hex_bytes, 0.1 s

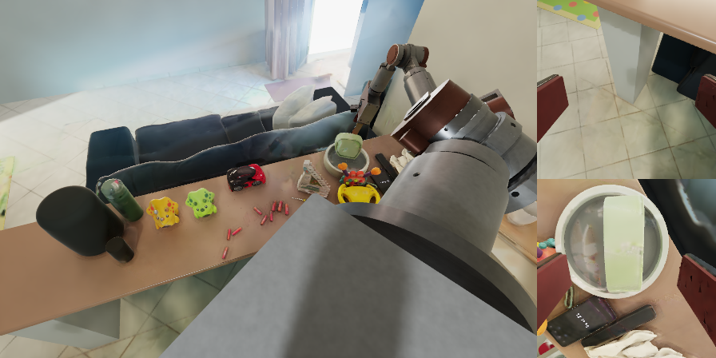R 360 681 823, -14 99 4, 27 0 96, 68. L -692 806 -23, -56 68 48, 65 0 76, 84. Base. Head -49 52. Camera 882, 0 78 62, 100 0 0

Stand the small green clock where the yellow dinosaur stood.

7F57FE865800800800305800800800800800800000800800800800800
